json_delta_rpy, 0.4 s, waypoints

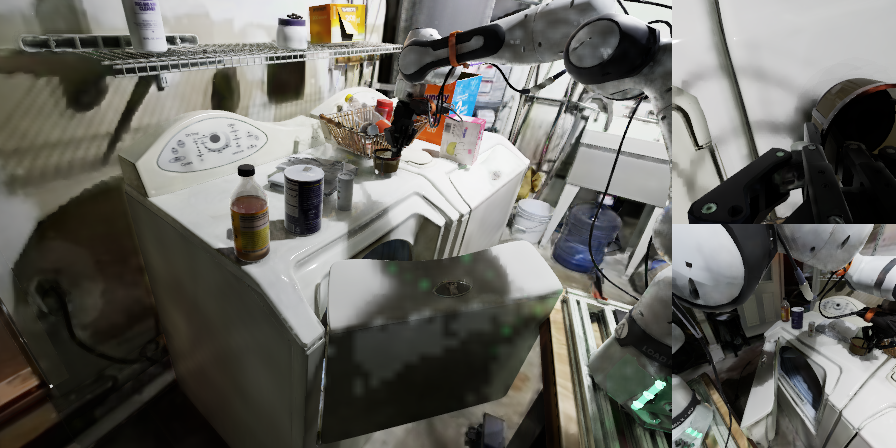R 609 -413 57, 2 10 -100, 46 88 10, 6. Camera 355 615 427, 34 -78 -52, -90 -43 7

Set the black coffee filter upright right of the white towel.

{"arm": {"position": {"x": 4.5, "y": -3.2, "z": -22.0}, "rotation": {"roll": -0.8, "pitch": -0.9, "yaw": -2.6}, "grip": 0.00}}
